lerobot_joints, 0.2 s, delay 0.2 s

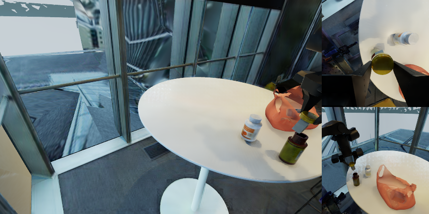R joints 5 109 116 -87 0 -58, 380 31 183, 17 2 -99, 88 -45 14, 35. Camera 293 563 395, 73 -46 -49, -52 -86 4
{"j1.pos": 4.6, "j2.pos": 108.8, "j3.pos": 116.0, "j4.pos": -87.4, "j5.pos": -0.3, "j6.pos": -58.5, "grip.pos": 41}

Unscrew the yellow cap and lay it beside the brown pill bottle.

{"j1.pos": 5.4, "j2.pos": 108.4, "j3.pos": 117.0, "j4.pos": -87.8, "j5.pos": 0.1, "j6.pos": -59.2, "grip.pos": 28}
